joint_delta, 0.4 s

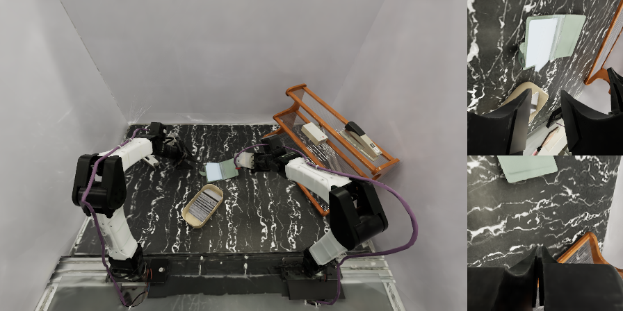R joints 23 92 61 -17 -13 -70, 389 -133 123, 51 46 -73, 82 -1 57, 0. L joints -6 111 79 -33 35 -41, 402 147 106, 30 -61 -74, 35 -65 68, 35. Camera -110 -20 812, 62 -2 -79, -1 -100 1

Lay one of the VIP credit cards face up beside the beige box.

L441334372474370335520
